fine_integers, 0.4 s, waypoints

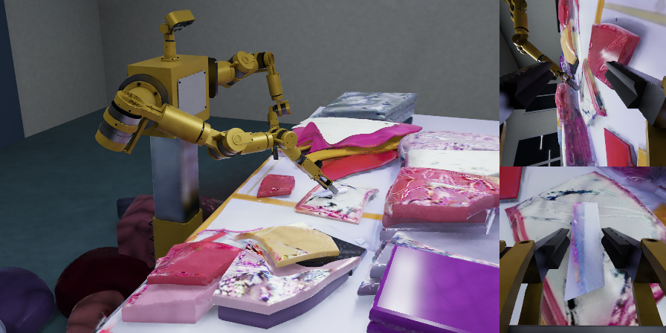R 533 210 69, 47 55 -70, 77 -64 1, 45. L 234 435 126, 36 -90 -24, -10 22 -97, 70. Camera 903 -1735 877, -32 88 -34, 94 35 0
53307,20995,6884,-23818,-11148,-10126,4481,23357,43509,12561,-4491,22713,-17771,6957

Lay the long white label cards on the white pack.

53314,20987,6471,-23821,-11166,-10110,3349,23367,43512,12561,-4493,22710,-17770,7013
